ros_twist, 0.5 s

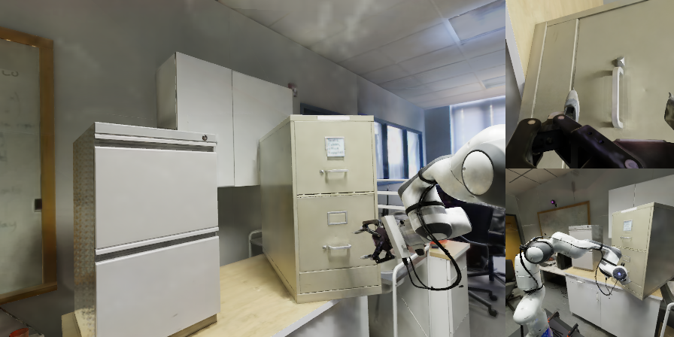R 586 -370 246, 90 19 -38, 41 -16 90, 89. Camera 38 500 533, 81 -58 2, -58 -81 -3

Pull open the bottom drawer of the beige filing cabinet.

twist: {linear: {x: -0.005, y: -0.009, z: -0.001}, angular: {x: 0.00, y: 0.00, z: -0.02}}
gripper: {position: 0.089}
